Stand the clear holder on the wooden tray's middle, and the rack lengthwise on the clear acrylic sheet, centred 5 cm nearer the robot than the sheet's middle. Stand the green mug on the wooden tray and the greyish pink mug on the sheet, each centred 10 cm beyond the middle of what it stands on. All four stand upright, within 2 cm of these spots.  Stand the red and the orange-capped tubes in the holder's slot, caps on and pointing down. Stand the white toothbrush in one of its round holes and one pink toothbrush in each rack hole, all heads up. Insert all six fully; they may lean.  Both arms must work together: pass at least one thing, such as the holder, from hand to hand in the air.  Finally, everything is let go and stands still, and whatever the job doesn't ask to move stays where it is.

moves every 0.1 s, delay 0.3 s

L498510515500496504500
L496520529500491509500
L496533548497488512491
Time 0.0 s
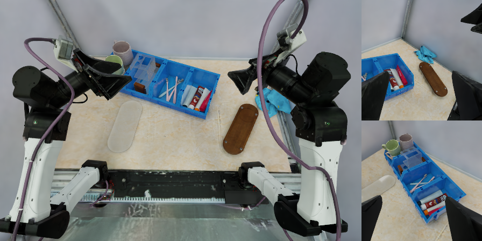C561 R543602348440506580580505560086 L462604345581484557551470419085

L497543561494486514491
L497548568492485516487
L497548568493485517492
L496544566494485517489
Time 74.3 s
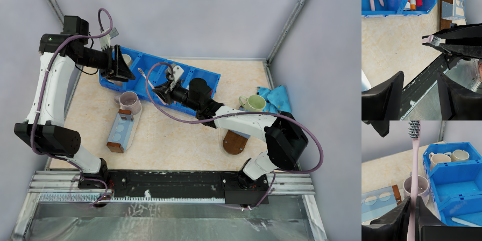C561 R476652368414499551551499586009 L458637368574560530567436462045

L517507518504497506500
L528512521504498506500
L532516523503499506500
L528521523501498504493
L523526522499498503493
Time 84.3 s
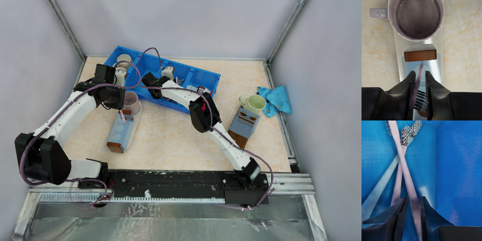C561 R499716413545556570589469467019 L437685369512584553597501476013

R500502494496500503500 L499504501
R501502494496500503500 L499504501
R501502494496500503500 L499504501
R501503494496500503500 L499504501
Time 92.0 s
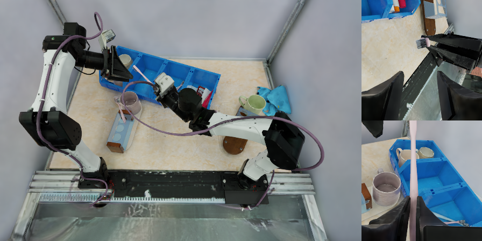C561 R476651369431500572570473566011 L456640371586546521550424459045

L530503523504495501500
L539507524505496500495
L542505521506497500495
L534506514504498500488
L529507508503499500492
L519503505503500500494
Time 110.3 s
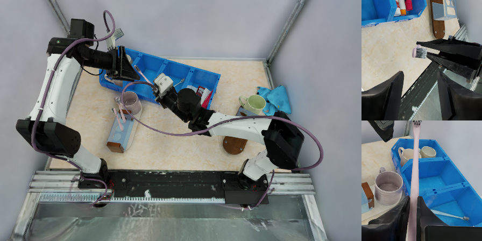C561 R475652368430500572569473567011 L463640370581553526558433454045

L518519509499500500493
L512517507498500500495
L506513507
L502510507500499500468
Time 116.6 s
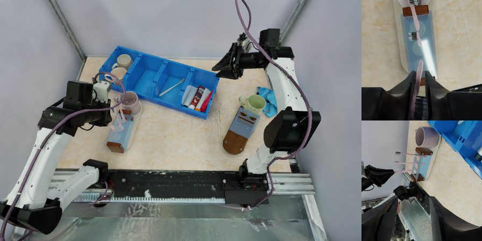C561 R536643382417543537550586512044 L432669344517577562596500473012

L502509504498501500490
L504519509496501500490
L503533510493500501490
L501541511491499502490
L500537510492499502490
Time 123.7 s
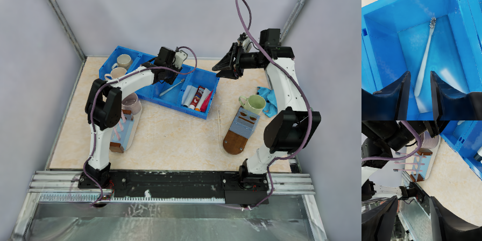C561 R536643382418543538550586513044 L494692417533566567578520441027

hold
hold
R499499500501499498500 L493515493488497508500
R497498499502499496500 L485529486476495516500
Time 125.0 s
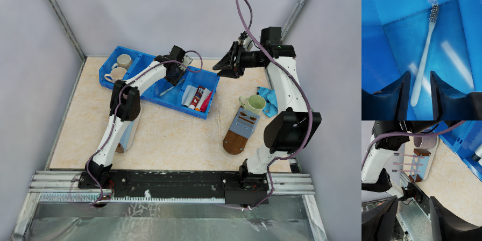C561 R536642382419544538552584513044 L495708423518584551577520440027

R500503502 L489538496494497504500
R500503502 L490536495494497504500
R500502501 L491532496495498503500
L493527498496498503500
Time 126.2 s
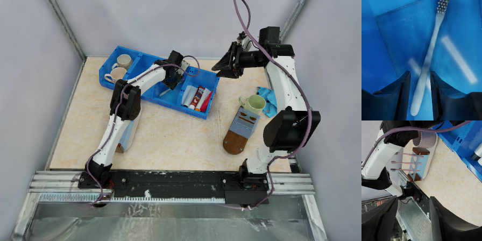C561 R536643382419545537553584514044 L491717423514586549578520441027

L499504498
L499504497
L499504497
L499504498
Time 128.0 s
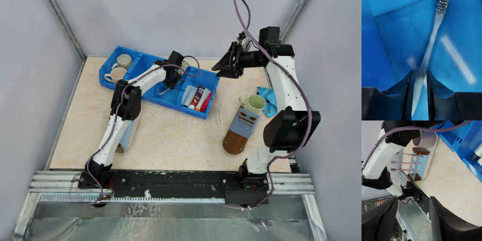C561 R536643382419545537553584514044 L492718423514586549579520442017

L497503499499500501489
L497502499499500501489
L497502499
L497502499
L497502500
L497502499
L497494492
L498486485497500502490
L500472483499501501490
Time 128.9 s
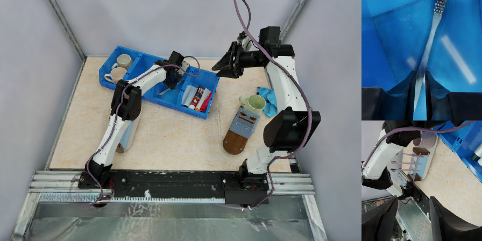C561 R536643382419545538553584514044 L492718423514586548579520442012

L500458483500501500490
L505444488504502497490
L513430495510503493491
L516410496516506487492
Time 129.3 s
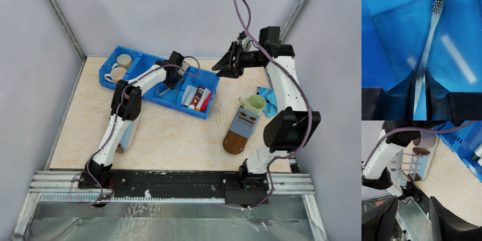C561 R536643382419545538553584514044 L491718422513587548579520442012

L515395494519509482492
L521384482520516477492
L530378475520523472492
L541384463517530470492
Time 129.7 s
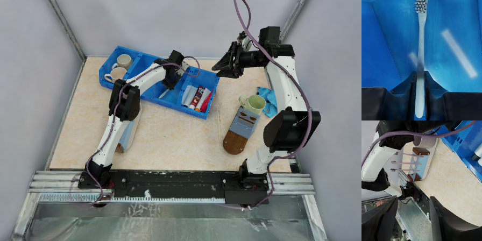C561 R536643382419545538553584514044 L490713417512588546578520441010

L549393454514536469492
L555403447511539469492
L557411441509542470492
L554415441508540471492
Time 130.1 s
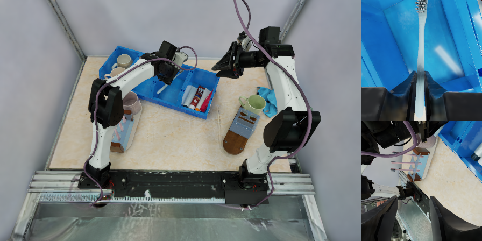C561 R536643382419545537553584514044 L492689409534579550572513431010

L550415443509538472492
L540423452509531476492
L533430459510525479492
L523440471510518484492
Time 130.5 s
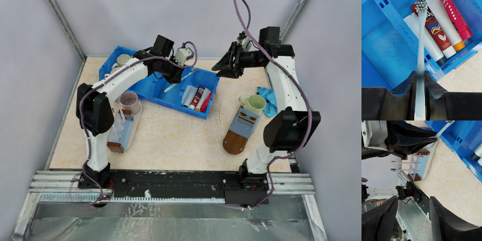C561 R536643382419545537553584514044 L505673396564568536549500413010

L516446480510513486492
L512449485510510488492
L509449487510508488492
L509450488510508488492
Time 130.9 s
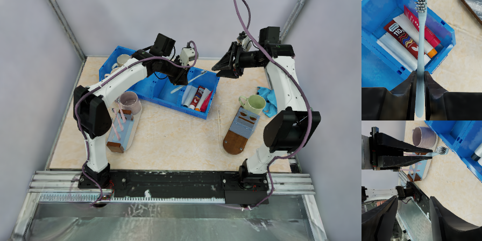C561 R536643382419545537553584514044 L512667387576561523533494406010

L509450489510507489492
L508452490510507489492
L506460492509505491492
L504473496506503494492
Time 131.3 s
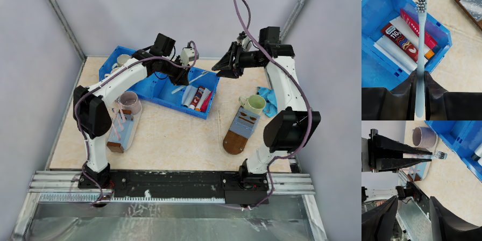C561 R536643382419545537553584514044 L512665386578559521531494405010

L502490499503501498492
L501504502
L500512502498499503492
L499513502497499503492
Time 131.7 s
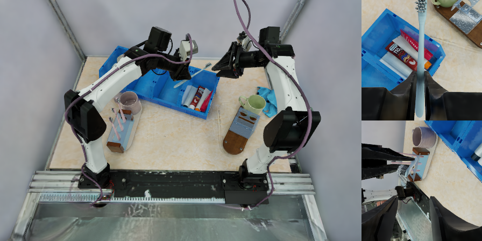C561 R536643382419545537553584514044 L514652383584549522525500403010

L499513502497499503492
L499512502497499503492
L499512502497499502492
L499510502498499502492
L498507501
L498504501
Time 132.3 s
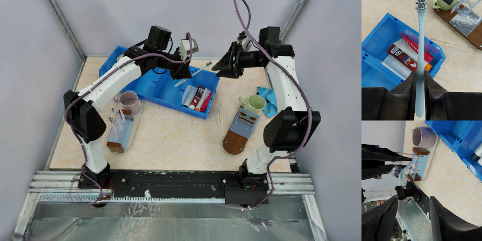C561 R536643382419545537553584514044 L515651384585549521524500403010

L498503500
L498503500
L498503501
L498503500
L498503500
L499503500
hold
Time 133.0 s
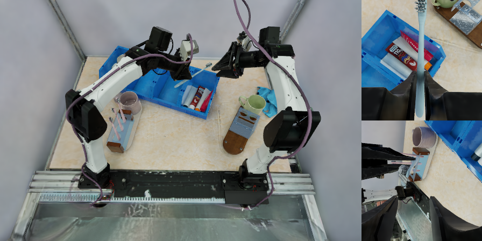C561 R536643382419545537553584514044 L515653384584550521525500403010

hold
hold
hold
R488503513503503499500
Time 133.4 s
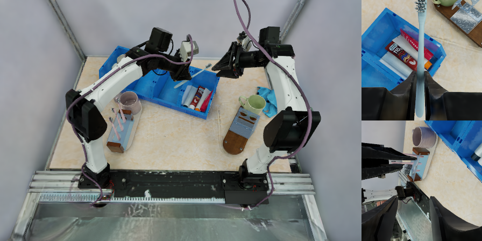C561 R536643382419545537553584514044 L514654384584551521525499403010

R476506526506507498500
R467510529506506498495 L500498500
R465511528505506498495
R472512524503504498489
R475518520500503498492
R484518517499503498494
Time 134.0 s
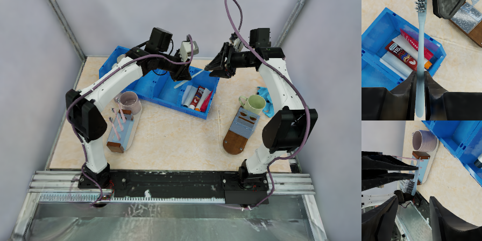C561 R528645385419545539553583515042 L514654384584551521525499403010

R491517514498503498500
R498512512499503498467
R502509512500503498467
R501508510500502499479
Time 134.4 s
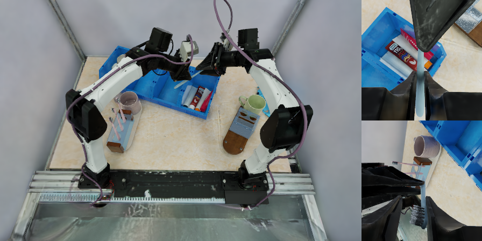C561 R521647388419544539553583517033 L514654384584551521525499403010

R499504507500500500487 L501500498
R499504507500500500487 L501500498
R499503507500500500488 L502500498
R500502506 L502499497
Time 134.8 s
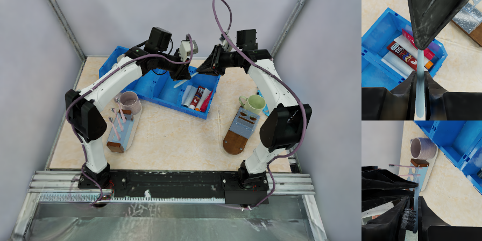C561 R521649389421546541555582515013 L514654385583550522526500403010

R501501505 L503498497
R501500504 L504497497
R502499504 L504496497
R502499504 L504496497
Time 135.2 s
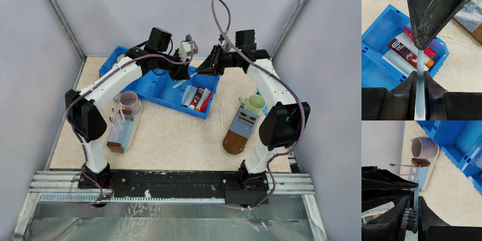C561 R520650390420545539554583515013 L513655385582552524527500404010

R501498503 L504497497
R501499502 L504497496
R501499502 L504497496
R501499502 L504497496
R501499502 L504497496
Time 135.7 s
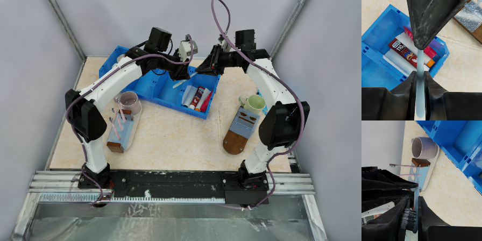C561 R520650390420545539554583515013 L513654385582552524528500404010

L503498496
L503498496
L503498496
L503498496
L503498496
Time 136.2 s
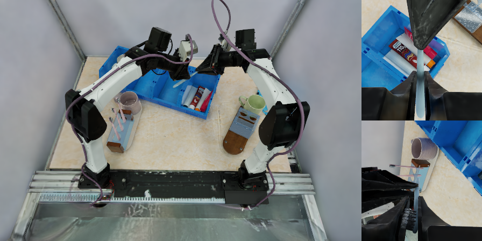C561 R520650390420545540554583515013 L513654385583551524528501404010

L503498496499502499522
L502498496499502499522
L502499497499501500520
R499498498 L496501506501496502500
R497497495500497502490 L491504513502493504500
R497496493499497502490 L487508518502490505500
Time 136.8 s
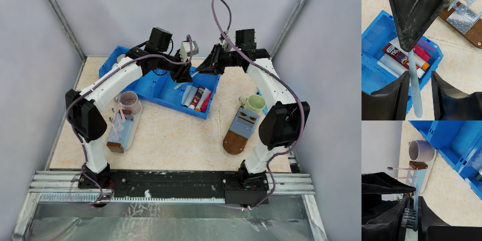C561 R521650392422547542556581514013 L516653382586549517521498402030

R497496492499497502490 L486508518502490505500
R497497492499497502490 L474506509500492507500
R498497493499498502490 L460503500498494508500
R520509483496501490490 L450488503498490504500
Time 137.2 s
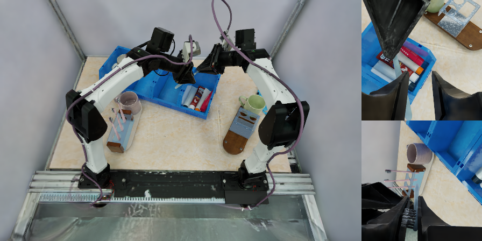C561 R521651393423547543557581514013 L518652380587547514517497402031

R541520473493504478490 L445470505501486500500
R566518465494509469490 L463472509500481496500
R583509463498513463490 L482485512497477495500
R594501462501516460490 L511518517489473496500
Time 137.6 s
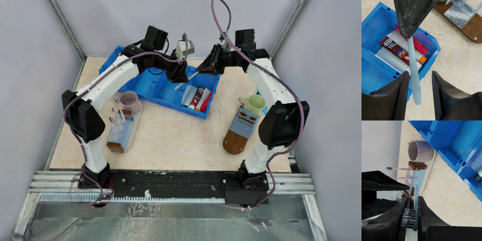C561 R521652391423549541558581513013 L509652382584551518524495403031

R596499462502516458490 L531543524484471498500
R596502462501516457490 L544555528482469498500
R597506462499516457490 L548562532481467499500
R596506463498517458490 L545564534482466499500
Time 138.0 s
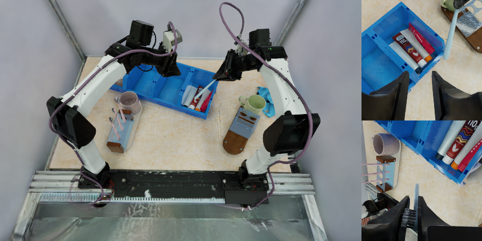C561 R541653382445568547579561505013 L503646385582548532541490409031

R594504464499517460490 L543559535484465499500
R584504468499516465490 L544548535488469499500
R575507472500516470490 L545540535492472499500
R555521473495513478490 L538530530496478499500
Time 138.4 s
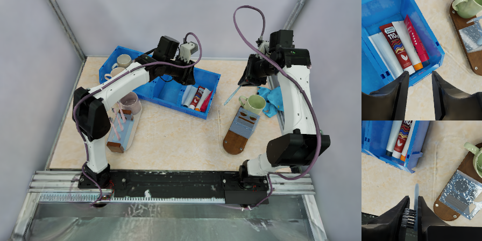C561 R566651373479580556595530493013 L518667389572558538561472426031

R539531475493510485490 L529527523498483500500
R525526484494506490490 L514517515500488501500
R518518491496505493490 L505506511501491501500
R515508496498504494490 L499499509503493501500
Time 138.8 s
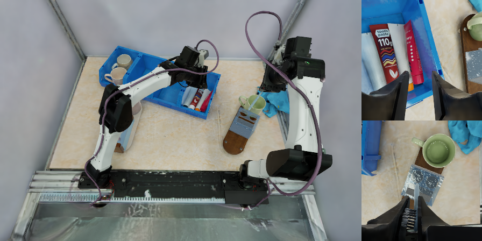C561 R582650366504580560598509482013 L531681395564563543574465442031

R513507497498504495490 L499496508503494501500
R512507496498504495490 L499499507503495501500
R512508495498504495490 L499499507503495501500
R510507495498503496490 L499500506503496501500
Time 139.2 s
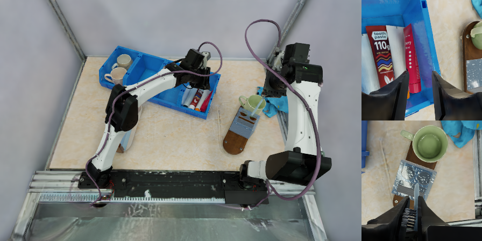C561 R586655363509582557598503480013 L535685397561565545577463448031

R507504496499502497490 L500499504503497501500
R504500499 L502499502
L502499501
L502499501
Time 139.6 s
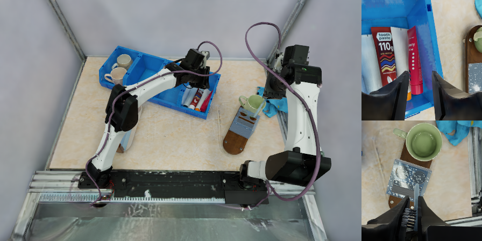C561 R588656362513583555597500477013 L534685398559565549580465451031

hold
hold
hold
hold
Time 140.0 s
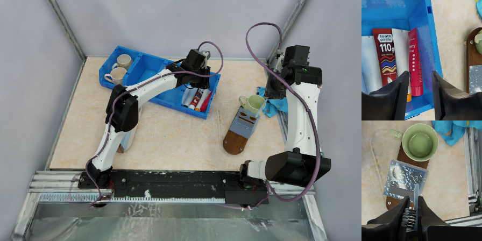C561 R589656362515582555597498477013 L535685398558564550580466451031

L499502500
L499502499
L499502499
L499502499
L499502499
L499502499
L499502500
L499502500
L499502500
L499502500
R500509507504499501490 L502514502498501501500
R501518515510498501490 L504526504497501503500
R504530515508498503490 L507541506496502504500
R506533516507499504490 L510550506496502505500
